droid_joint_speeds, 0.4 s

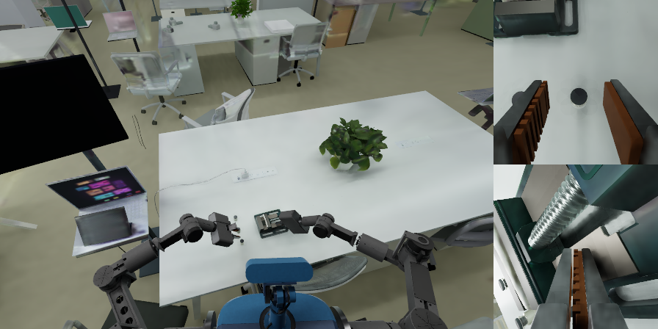R joints 8 63 -78 -88 -37 -109, 515 -100 40, 32 63 -71, -31 -63 -71, 0. L joints -27 52 -96 -108 54 25, 426 114 126, 15 -63 -76, -98 -22 -1, 29. Camera -41 78 1137, 67 -2 -75, -3 -100 0

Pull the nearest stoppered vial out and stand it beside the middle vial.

[0.11, -0.05, -0.08, 0.03, -0.08, 0.06, 1.00, 0.01, -0.01, -0.01, 0.01, -0.02, 0.01, 0.60]
